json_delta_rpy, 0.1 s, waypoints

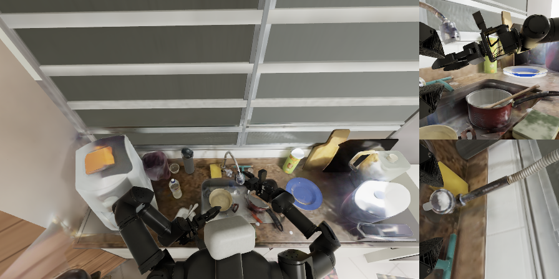R 596 -133 233, 75 55 -37, 47 -83 -29, 69. L 333 10 290, 55 -80 -23, -13 19 -97, 35. Camera -40 46 1378, 63 1 -77, 0 -100 -2

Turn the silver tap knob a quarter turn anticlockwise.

{"right": {"position": {"x": -3.2, "y": -16.2, "z": 9.8}, "rotation": {"roll": -0.3, "pitch": 0.2, "yaw": 0.0}, "grip": 0.76}, "left": {"position": {"x": -0.6, "y": 0.2, "z": -0.4}, "rotation": {"roll": 0.1, "pitch": 0.0, "yaw": 0.2}, "grip": 0.39}}
